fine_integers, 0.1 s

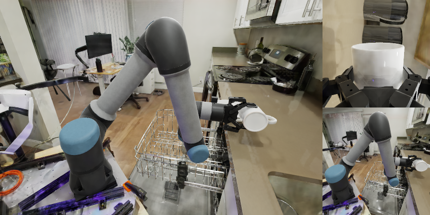R 566 -272 103, 62 -78 -1, 9 6 99, 80. Camera -33 -489 405, 53 72 -44, 81 -59 0
56640,-27189,10316,14806,6040,4420,7955

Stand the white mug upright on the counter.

57640,-28122,10117,16361,1819,8709,3938
